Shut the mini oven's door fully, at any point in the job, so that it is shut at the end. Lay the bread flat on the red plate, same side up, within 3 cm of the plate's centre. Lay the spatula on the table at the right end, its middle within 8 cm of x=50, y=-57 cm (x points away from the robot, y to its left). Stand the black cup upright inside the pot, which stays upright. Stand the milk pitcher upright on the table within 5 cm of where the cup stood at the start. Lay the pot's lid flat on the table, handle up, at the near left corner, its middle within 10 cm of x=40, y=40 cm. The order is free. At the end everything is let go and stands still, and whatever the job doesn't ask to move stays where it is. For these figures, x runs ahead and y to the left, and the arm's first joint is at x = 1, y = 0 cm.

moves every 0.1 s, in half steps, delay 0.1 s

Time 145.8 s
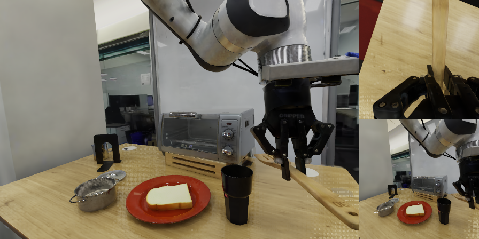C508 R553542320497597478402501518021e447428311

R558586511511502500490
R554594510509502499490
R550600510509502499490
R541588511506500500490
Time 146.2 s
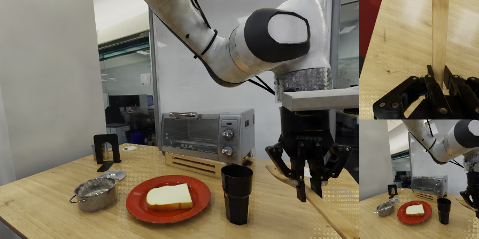C508 R560553320497598483402500519021e453437311

R537594511506500500490
R533596509
R528584512
R524580510
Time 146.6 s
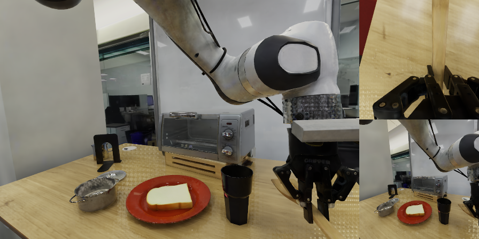C508 R563563320497599485402500520021e458445310

R520574510504500500490
R518566510
R514560508
R512554507
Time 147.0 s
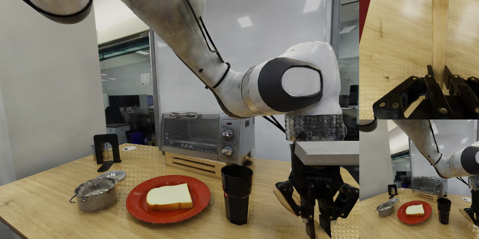C508 R564571320497599485402500519021e460450310

R512544507
R510540508
R510540508
R508542508
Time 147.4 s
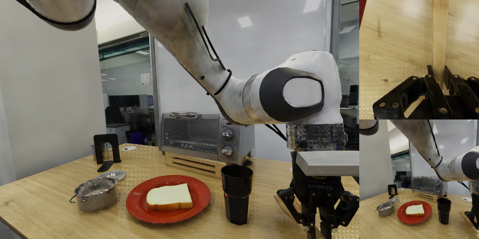C508 R565575320497599485402500519021e461453310

R508544508
R508542508
R508536508
R508530508
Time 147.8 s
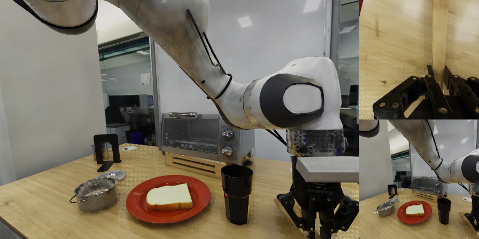C508 R565577320497599485402500519021e462455310

R508526508
R506524507
R505522504
R504518502
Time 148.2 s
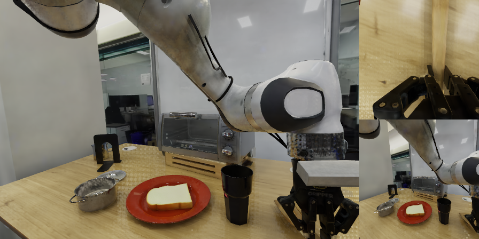C508 R565579321497599486402500520021e463457310

R504510502
hold
hold
R497494501
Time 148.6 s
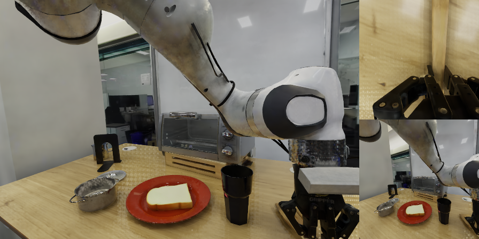C508 R566581321497599487402500520021e463459310

R496496500
R494496500
R494498500
R494498500
R494498498
R494498498
R494498498
R494498498499500502521
R494498498499500502521
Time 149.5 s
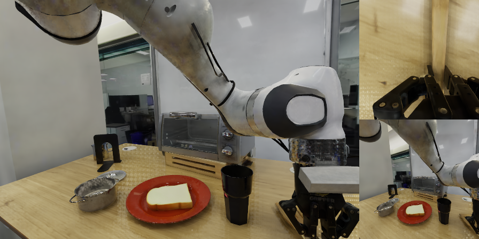C508 R566581321498599487402500519021e463459310

R494498498499500502521
R496498498499500502514
R496496498499500502505
R498496499
